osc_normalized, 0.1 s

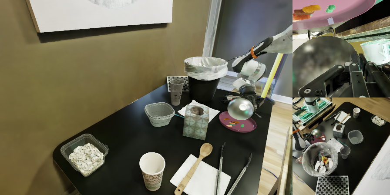R 272 -257 104, -41 88 -24, -91 -37 19, 5. Camera 203 603 545, 63 -63 -46, -72 -70 -3

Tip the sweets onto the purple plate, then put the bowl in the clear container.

[0.001, 0.000, 0.002, 0.000, 0.000, 0.000, 1.00]
